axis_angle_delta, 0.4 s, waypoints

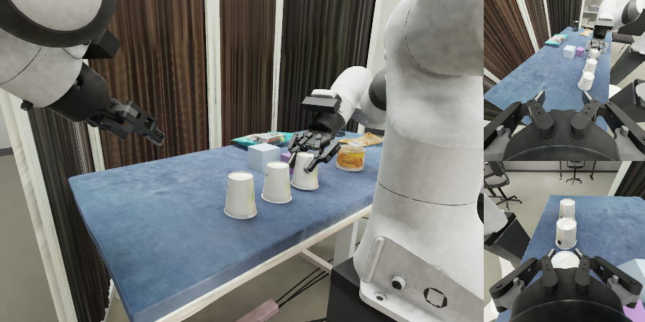R 328 140 68, -13 75 -65, 99 17 0, 42. L 342 519 188, 36 -68 -64, -88 -47 0, 80. Camera -152 632 302, 79 -52 -32, -55 -84 0

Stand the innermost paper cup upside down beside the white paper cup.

right position: -0.3 -0.1 0.0; rotation: -0.24 -0.06 0.97 0.3; gripper: 4.3
left position: 0.0 0.0 0.1; rotation: -0.64 -0.68 0.37 0.4; gripper: 8.0
